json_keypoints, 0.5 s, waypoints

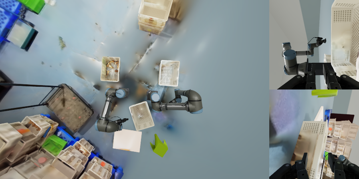R -218 -515 231, -73 62 -28, -29 10 95, 50. L -455 135 333, 36 -93 0, 0 0 -100, 21. Camera 85 6 1641, -1 4 -100, 9 -100 -4
{"right": {"points": [-131.0, -590.2, 265.2, -208.1, -518.7, 197.6, -228.5, -511.9, 264.5]}, "left": {"points": [-498.8, 247.2, 332.6, -455.0, 135.5, 312.4, -455.1, 135.4, 353.0]}}

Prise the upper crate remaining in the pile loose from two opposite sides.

{"right": {"points": [-279.9, -447.2, 183.6, -327.8, -337.4, 147.8, -328.2, -337.0, 217.5]}, "left": {"points": [-498.9, 247.2, 332.7, -455.0, 135.5, 312.6, -455.1, 135.4, 352.9]}}
